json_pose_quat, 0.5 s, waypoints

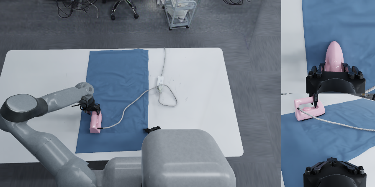R 304 -3 8, 39 68 -61, 86 -50 -1, 0. L 390 308 62, -10 0 -100, -3 -100 0, 47. Camera 31 48 1287, 38 -2 -93, -1 -100 2
{"right": {"position": [0.304, -0.003, 0.008], "rotation": [0.221, -0.779, -0.447, -0.380], "gripper": 0.000}, "left": {"position": [0.390, 0.308, 0.062], "rotation": [0.000, -0.999, 0.016, 0.050], "gripper": 0.047}}

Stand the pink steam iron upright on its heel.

{"right": {"rotation": [0.221, -0.778, -0.447, -0.381]}, "left": {"rotation": [0.001, -0.999, 0.016, 0.050], "gripper": 0.000}}
